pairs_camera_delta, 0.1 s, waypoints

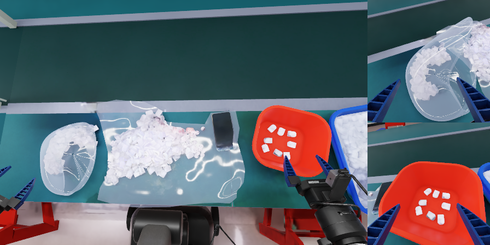R 387 122 660, -6 -72 69, 100 -2 7, 102. L -564 184 695, 35 -64 69, 92 35 -15, 102. Camera 867, -8 -20 -98

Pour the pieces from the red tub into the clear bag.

R: position x=+101 y=-38 z=+22 rotation rx=+1.6 ry=-0.4 rz=+16.0
